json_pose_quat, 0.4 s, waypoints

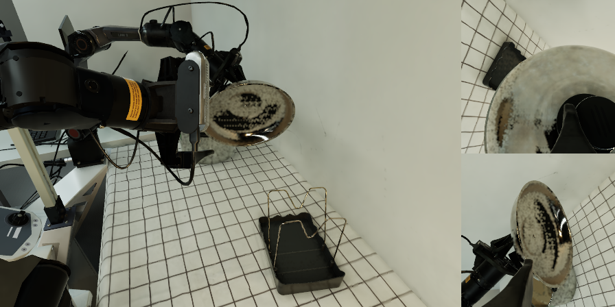R 287 -218 354, 77 45 -44, -18 -51 -84, 100. L 433 -17 302, 48 -70 -53, 27 -46 85, 36. Camera 200 -592 534, 28 79 -54, 94 -33 0
{"right": {"position": [0.287, -0.218, 0.354], "rotation": [0.404, -0.800, 0.286, -0.339], "gripper": 0.100}, "left": {"position": [0.433, -0.017, 0.302], "rotation": [0.461, 0.840, 0.245, 0.151], "gripper": 0.036}}

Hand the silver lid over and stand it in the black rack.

{"right": {"position": [0.322, -0.232, 0.382], "rotation": [0.456, -0.767, 0.328, -0.311]}, "left": {"position": [0.444, -0.075, 0.312], "rotation": [0.527, 0.791, 0.282, 0.131], "gripper": 0.000}}
